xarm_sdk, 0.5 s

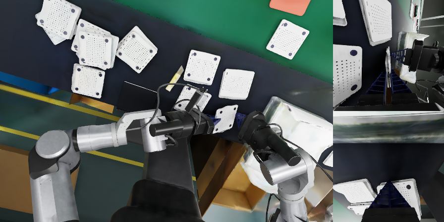R 251 -204 13, 0 15 -99, -100 -4 -1, 0. L 228 -121 54, 14 -83 -54, 10 -53 84, 12. Camera 544 185 767, -43 -15 -89, 32 -95 0
right.set_servo_cartesian([250.8, -203.7, 13.2, -179.7, 8.4, -87.9])
right.set_gripper_position(0)
left.set_servo_cartesian([228.4, -120.6, 54.4, 122.8, 0.2, 9.9])
left.set_gripper_position(100)

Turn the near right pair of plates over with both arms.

right.set_servo_cartesian([250.7, -203.6, 13.2, -179.6, 8.4, -88.0])
left.set_servo_cartesian([230.2, -123.6, 59.0, 125.6, 0.1, 9.9])
left.set_gripper_position(0)
